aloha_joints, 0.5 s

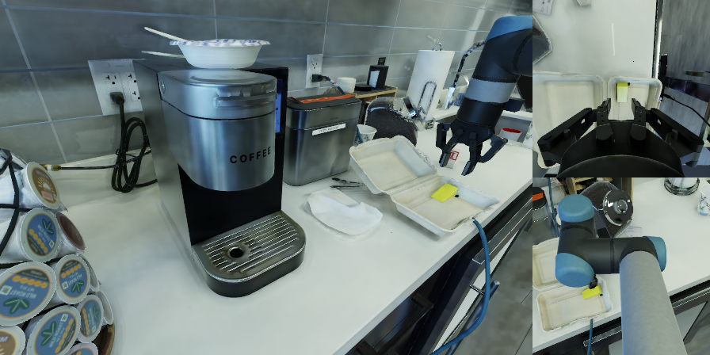R joints -201 -77 100 -114 -89 71, 572 -75 109, 2 0 -100, -100 3 -2, 42. Camera 361 625 377, 72 -50 -48, -56 -83 2
[-3.510, -1.349, 1.747, -1.994, -1.561, 1.231, 0.49]

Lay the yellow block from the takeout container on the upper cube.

[-3.499, -1.362, 1.763, -2.001, -1.560, 1.242, 0.49]
